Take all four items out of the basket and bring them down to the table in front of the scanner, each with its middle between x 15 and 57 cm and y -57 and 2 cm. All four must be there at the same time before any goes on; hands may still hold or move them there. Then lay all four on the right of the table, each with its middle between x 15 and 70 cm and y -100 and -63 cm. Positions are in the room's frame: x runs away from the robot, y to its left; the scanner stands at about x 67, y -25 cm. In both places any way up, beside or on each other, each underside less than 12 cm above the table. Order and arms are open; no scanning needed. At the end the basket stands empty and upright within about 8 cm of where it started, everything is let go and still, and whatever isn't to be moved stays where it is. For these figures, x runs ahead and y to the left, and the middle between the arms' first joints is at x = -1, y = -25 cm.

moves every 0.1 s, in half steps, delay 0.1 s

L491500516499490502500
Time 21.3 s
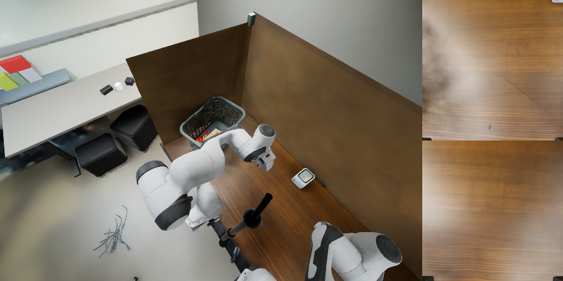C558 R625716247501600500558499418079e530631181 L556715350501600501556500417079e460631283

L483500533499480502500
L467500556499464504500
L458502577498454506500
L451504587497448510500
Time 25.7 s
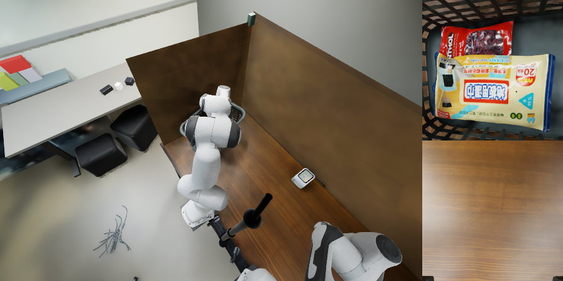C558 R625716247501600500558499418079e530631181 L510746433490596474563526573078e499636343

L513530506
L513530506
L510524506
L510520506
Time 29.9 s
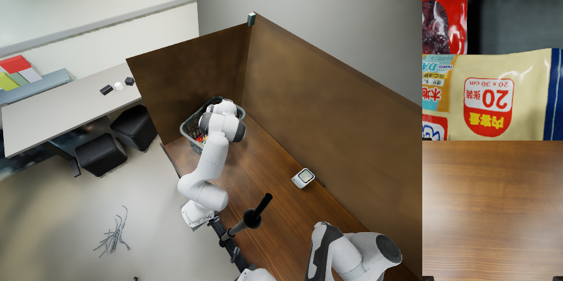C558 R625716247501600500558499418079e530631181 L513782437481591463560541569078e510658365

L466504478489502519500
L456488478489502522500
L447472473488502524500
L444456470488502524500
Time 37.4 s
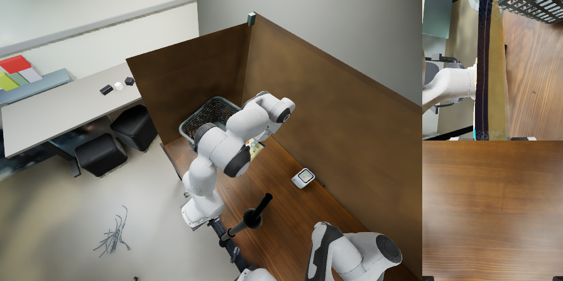C558 R625716247501600500558499418079e530631181 L558709366444567450545574549023e507629321

L572566453487496500490
L565554461489496498490
L566558460487496500490
L568562458486496498490
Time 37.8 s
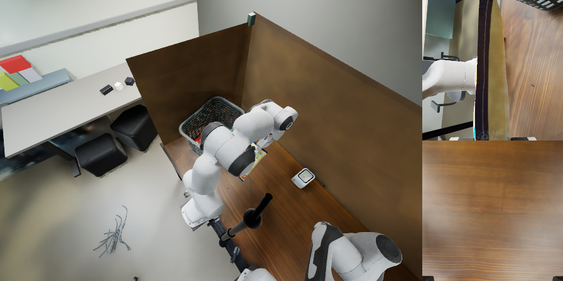C558 R625716247501600500558499418079e530631181 L563718361442564450544577547023e513631323

L572568453486494498490
L564556460486494498490
L565560458487494500490
L568562458487494500490
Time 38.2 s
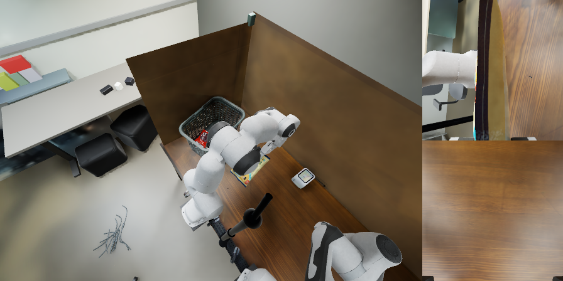C558 R625716247501600500558499418079e530631181 L568727355440561448542579544023e518634325

L574568453487494500490
L564550463486494498490
L568554461486494498490
L572556462484494500490
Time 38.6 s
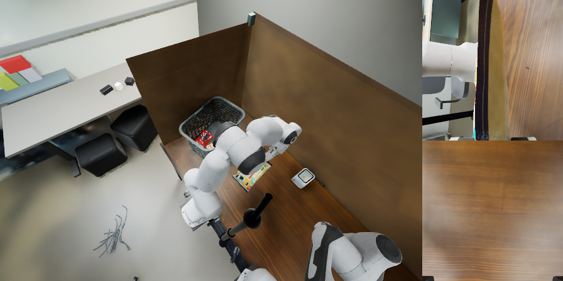C558 R625716247501600500558499418079e530631181 L573736350438558447540581542023e524637327

L576558460487494500490
L582564457486494501490
L587572454486494501490
L582562460486492501490
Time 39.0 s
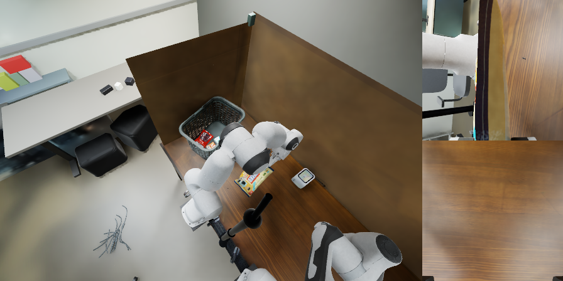C558 R625716247501600500558499418079e530631181 L578745344437556446539583540023e530642328

L582566460485492503490
L583568458483492501490
L574552466484492500490
L575556465484492500490
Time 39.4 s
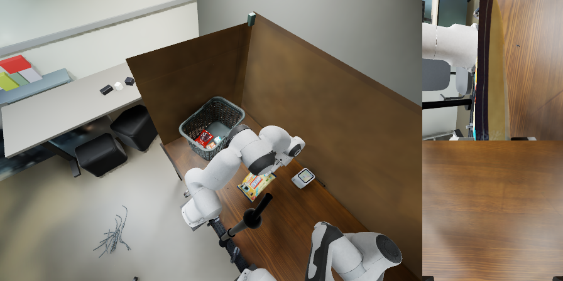C558 R625716247501600500558499418079e530631181 L583755339435552445536585538023e538648330

L576560460486492501490
L576566460486492501490
L574570460486492501490
L563554470486492498490
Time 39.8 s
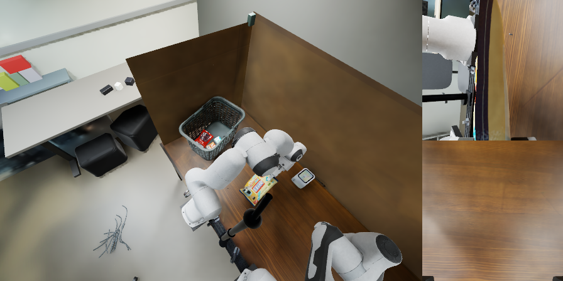C558 R625716247501600500558499418079e530631181 L587762335433550444534587536023e543654331

L558550476486492498490
L554544480487490497490
L551536483488490495490
L550534482490490497490
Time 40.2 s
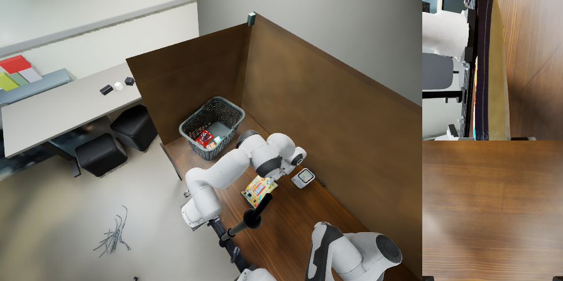C558 R625716247501600500558499418079e530631181 L590771333432548444533588534023e548661332

L547532482490490497490
L545530481490490497490
L545526481488490495490
L544524483488490495490
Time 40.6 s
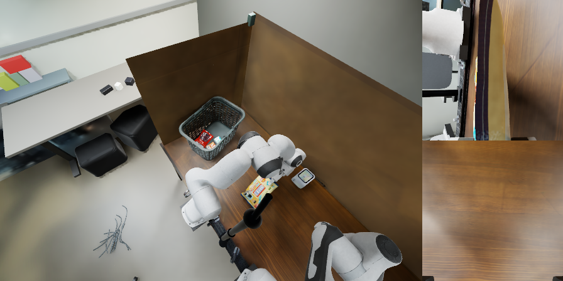C558 R625716247501600500558499418079e530631181 L591775332432547444533588534023e550664333

L544522483488490495490
L543524484488490495490
L541522483488490495490
L541518483490490497490
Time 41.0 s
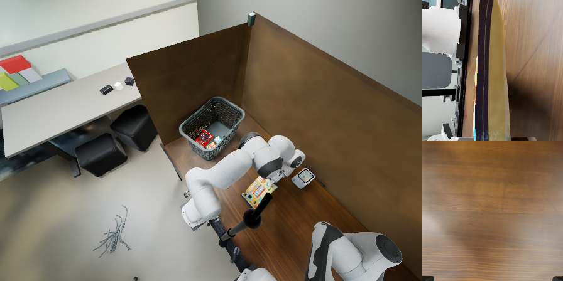C558 R625716247501600500558499418079e530631181 L592777332432547444533588534023e551666333

L540512484488490495490
L540508484488490495490
L540504484488490495490
L539504486488490495490
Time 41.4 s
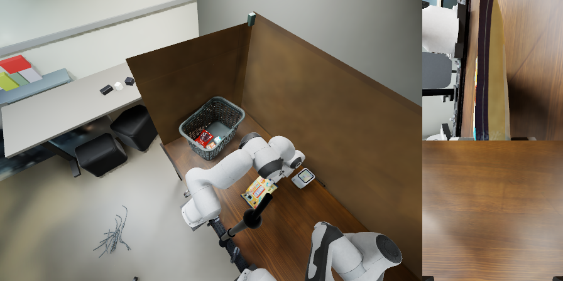C558 R625716247501600500558499418079e530631181 L592778332432547444533588534023e552667333

L539504486488490495490
L533504489490492497490
L525502495493494499490
L516498500496496499490
